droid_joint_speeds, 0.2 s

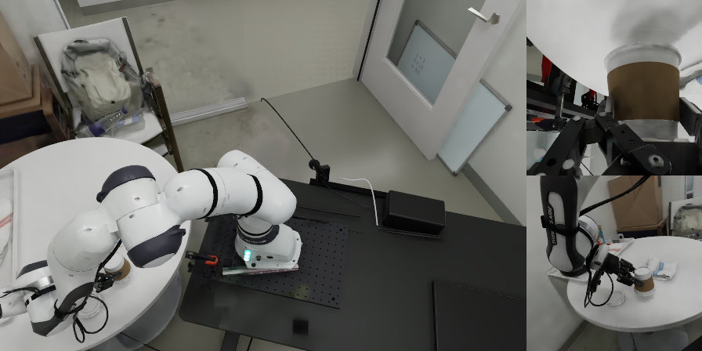R joints 56 51 -26 -96 -3 98 152, 438 185 92, -37 -66 -66, 87 -49 0, 68. Camera -135 560 1254, 12 -58 -80, -98 -21 1

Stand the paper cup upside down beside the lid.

[-0.03, 0.08, 0.04, 0.03, 0.01, 0.05, 0.02, 0.24]
